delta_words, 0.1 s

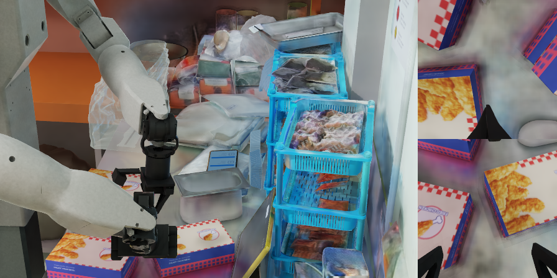R -137 837 1170, -3 72 69, 100 1 4, 90. L -128 839 1330, -8 99 -9, -24 7 97, 0. Camera 938, 0 44 90, 100 0 0

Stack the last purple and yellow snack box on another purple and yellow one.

R right 45 up 1 away 7 ccw 5 tipright 1 open 1 L right 20 down 3 away 6 ccw 5
